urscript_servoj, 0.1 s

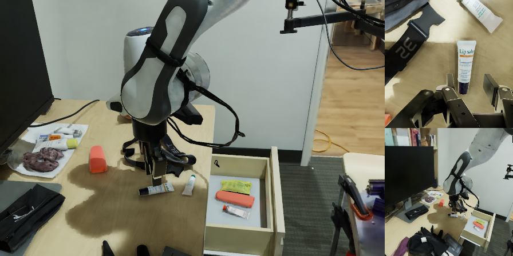R joints -4 39 -10 -116 14 154 -59, 566 -154 51, -1 0 -100, -57 82 1, 42. Camera 315 563 631, 18 -84 -51, -98 -21 0
servoj([-0.0762, 0.6731, -0.1731, -2.0210, 0.2474, 2.6896, -1.0303])
rq_move(132)

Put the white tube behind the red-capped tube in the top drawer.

servoj([-0.0866, 0.7147, -0.1592, -2.0060, 0.2562, 2.7172, -1.0382])
rq_move(133)
